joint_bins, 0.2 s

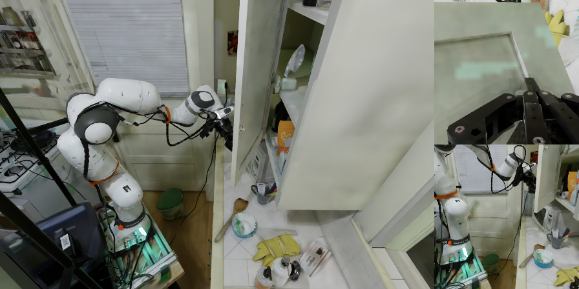R joints 9 -15 -9 -128 -60 101 26, 464 -215 424, -2 -82 -57, 10 56 -82, 0. Camera -10 -688 1025, 46 62 -63, 80 -60 0

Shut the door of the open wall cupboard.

123 134 121 133 123 141 120 0
